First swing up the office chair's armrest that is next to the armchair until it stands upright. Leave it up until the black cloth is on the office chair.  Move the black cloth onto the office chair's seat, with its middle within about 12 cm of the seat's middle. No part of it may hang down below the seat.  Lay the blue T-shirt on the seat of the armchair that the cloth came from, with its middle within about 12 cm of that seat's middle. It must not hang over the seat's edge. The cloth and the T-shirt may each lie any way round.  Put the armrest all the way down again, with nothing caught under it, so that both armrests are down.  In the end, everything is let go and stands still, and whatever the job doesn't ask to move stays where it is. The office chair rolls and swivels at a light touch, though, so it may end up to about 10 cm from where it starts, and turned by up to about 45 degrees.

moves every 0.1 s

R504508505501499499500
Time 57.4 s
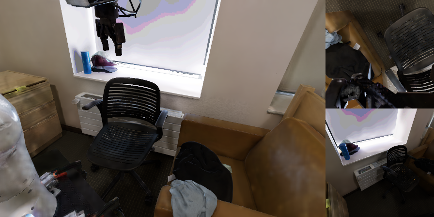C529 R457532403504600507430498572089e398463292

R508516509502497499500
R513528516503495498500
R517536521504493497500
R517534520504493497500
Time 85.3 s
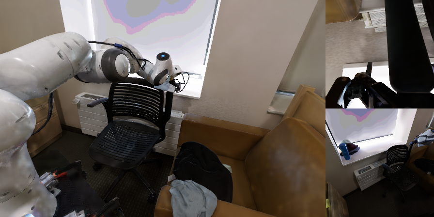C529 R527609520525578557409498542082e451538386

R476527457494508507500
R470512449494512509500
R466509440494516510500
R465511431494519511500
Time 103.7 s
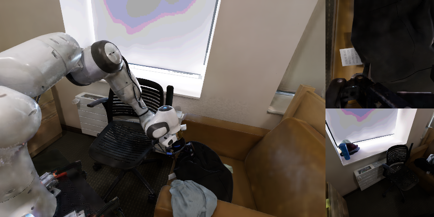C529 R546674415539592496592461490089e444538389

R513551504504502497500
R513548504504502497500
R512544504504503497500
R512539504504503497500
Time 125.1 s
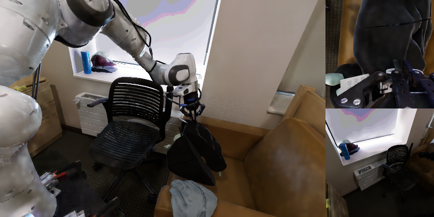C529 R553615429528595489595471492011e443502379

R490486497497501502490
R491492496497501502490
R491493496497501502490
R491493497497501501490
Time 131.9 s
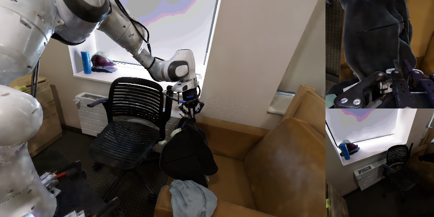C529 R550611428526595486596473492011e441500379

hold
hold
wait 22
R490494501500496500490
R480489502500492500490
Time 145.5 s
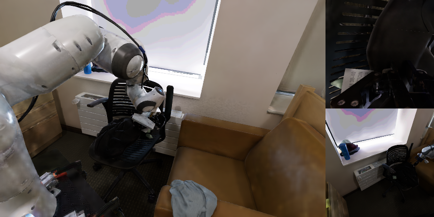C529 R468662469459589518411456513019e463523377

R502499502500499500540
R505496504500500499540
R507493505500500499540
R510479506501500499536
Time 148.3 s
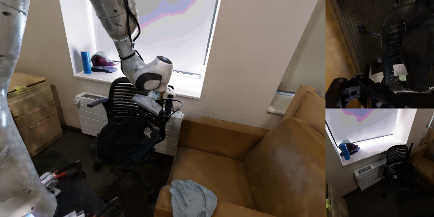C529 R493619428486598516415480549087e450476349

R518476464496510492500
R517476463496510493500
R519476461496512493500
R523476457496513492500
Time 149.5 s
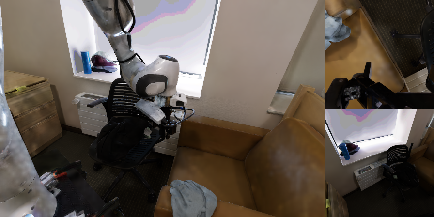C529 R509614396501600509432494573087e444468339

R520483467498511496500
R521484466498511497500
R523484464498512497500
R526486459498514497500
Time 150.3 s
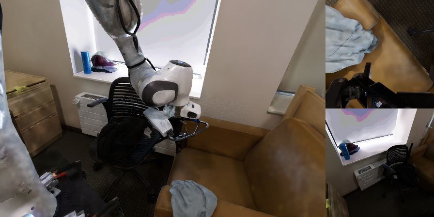C529 R520614376503600505448498586087e446467334

R521489468499511499500
R523490467499512499500
R523492466499513500500
R527494462499514500500
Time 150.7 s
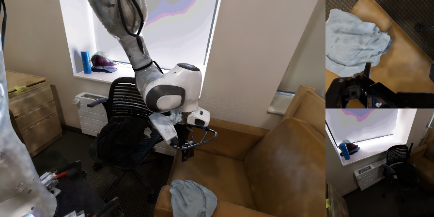C529 R526614366504600504457499590087e448467332

R522494470499511500500
R524495471499512501500
R524495475500511501500
R524495476500511501500
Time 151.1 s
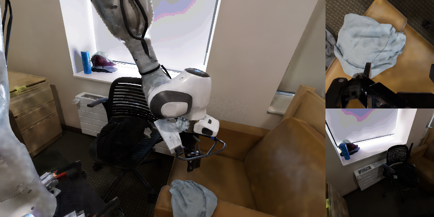C529 R531615357504600502466499594087e450468331

R523495478500511501500
R518494484500508501500
R516493487500507501500
R514492490500507501500
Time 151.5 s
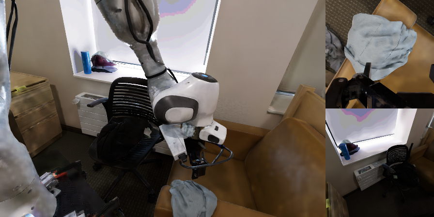C529 R534617352505600502471500596087e452469331

R514491490500506501500
R513491490500506502500
R513491491500506502500
R512491491500506502500
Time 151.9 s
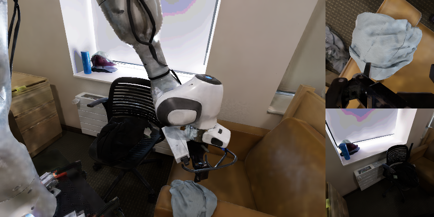C529 R537617349505600501474500597087e453470331

R512491491500506502500
R510491493501506502500
R508491496501505502500
R507491498501504501500
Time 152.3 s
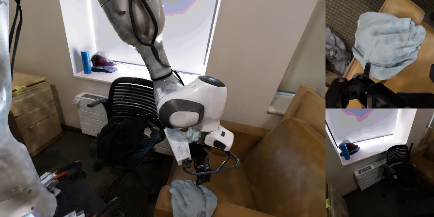C529 R538617347504600501476500597087e454470330

R506490499500503501500
R506490500500503501500
R506490500500503501500
R505490499
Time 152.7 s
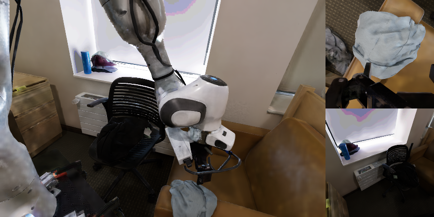C529 R539616347504600501478500597087e454470330

R503492499
R501495499
R499496499
R498498500
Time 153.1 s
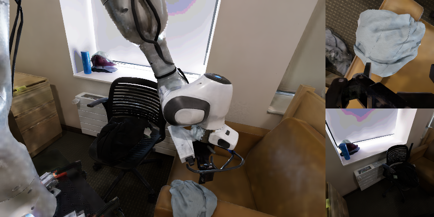C529 R540615347503600501480499598087e454470330

R498498500
R498498500
R498499499
R498499499
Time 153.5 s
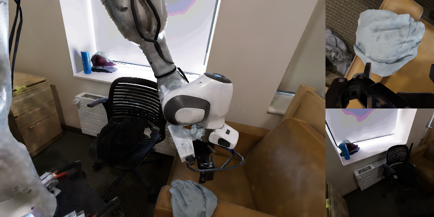C529 R540615347503600501479500598087e454470330

R498500499
R497500499
R498501500
hold
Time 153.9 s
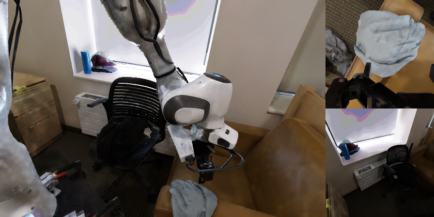C529 R539615347503600501479500598087e454470330

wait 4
R501511500
R501521500
R501536500
R504548501
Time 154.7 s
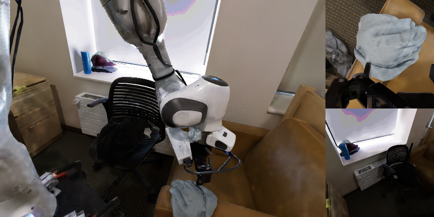C529 R538617346502600500479500598087e454470330

R505546502
R507551500
R509553500
R512546500
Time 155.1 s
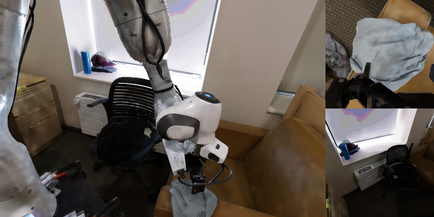C529 R536630346502600499480501598087e462477335

R513548501
R513550501
R512551502
R511550502
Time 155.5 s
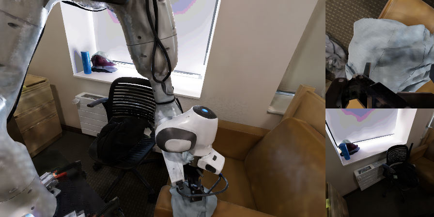C529 R537640346502600499480501598087e469483337

R511544502
R511538502
R511527502503499499500
R510519502503499499500
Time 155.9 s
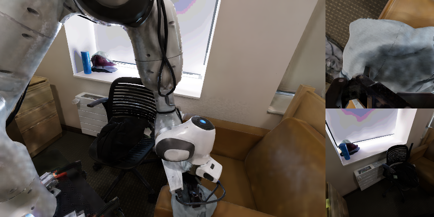C529 R537649346502600499480502598087e475489338

R510513502503499499500
R509510502503499498500
R508509503503500498460
R506510502502500499460
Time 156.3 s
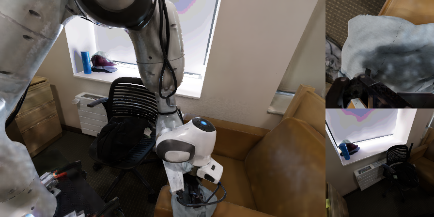C529 R538650346503600500480500598079e476490337

R505509501502499499460
R504507500501499499460
R503506501501499500460
R501507503500499500460
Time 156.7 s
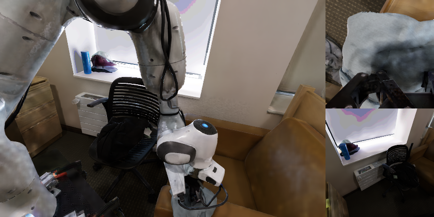C529 R539650345503600501480499598045e477491336

R500507505500499500460
R500507504500498500460
R500507503500498500460
R500507502500498500461
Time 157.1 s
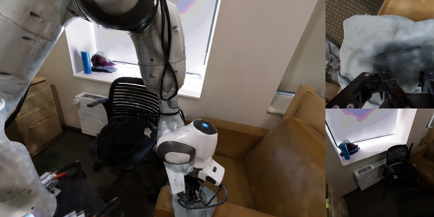C529 R539650346503600502480499598039e477491336

R500507502500498500461
R500507502500499500462
R500507501
R500507501
R500507501
R500507501
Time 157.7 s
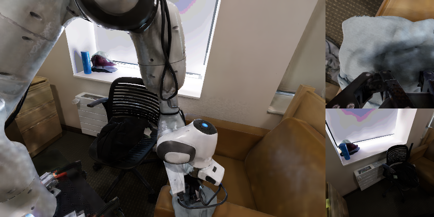C529 R539650346503600502481499598037e477491336

R500507501
R500507501
R500507500
R500507500
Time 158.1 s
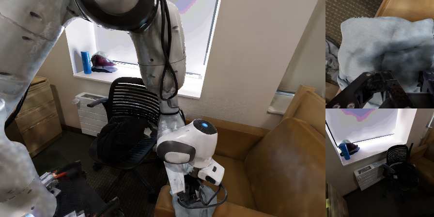C529 R539650346503600502481499598036e477491336

R500507500
R500507500
R500507500
R500507500
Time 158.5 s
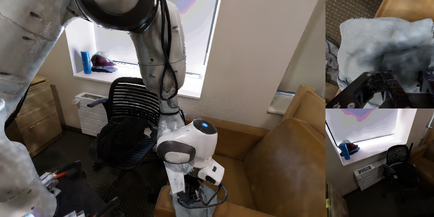C529 R539650347503600502481499598035e477491336

R500499500
R500491500
R500476500
R500463499499498500466
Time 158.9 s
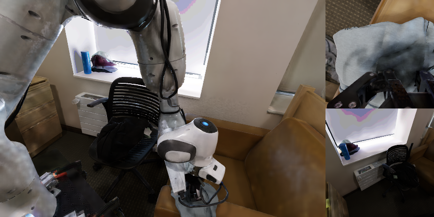C529 R541649347505600502481499598026e476489336

R498449499499498501471
R495439499499498502477
R493431500499498503481
R492428500498499503482
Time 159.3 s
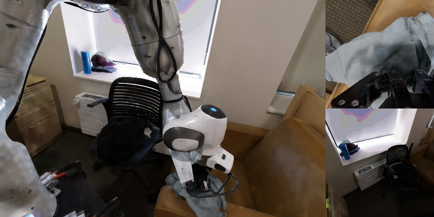C529 R544635347505600503479498598018e469482335

R492426501498500502482
R492426501498501502483
R493426501498501502490
R495427501498501503490
